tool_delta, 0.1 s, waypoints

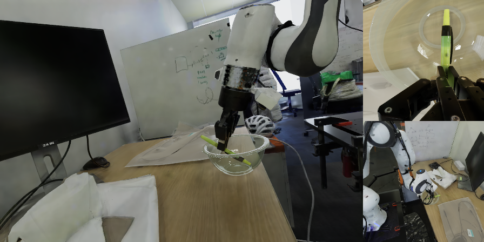R 84 170 500, -32 92 22, -56 0 -83, 11. Camera 242, -3 15 99, 98 21 0

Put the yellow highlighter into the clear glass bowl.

R499500500500500500525
